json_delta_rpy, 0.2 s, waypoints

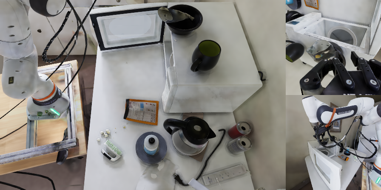R 609 251 422, 30 -45 -84, 19 89 -41, 37. Camera 357 -515 960, 11 45 -89, 97 -24 0

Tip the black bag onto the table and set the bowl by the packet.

{"arm": {"position": {"x": 38.3, "y": -2.0, "z": 2.4}, "rotation": {"roll": -0.2, "pitch": 1.0, "yaw": -2.2}, "grip": 0.43}}
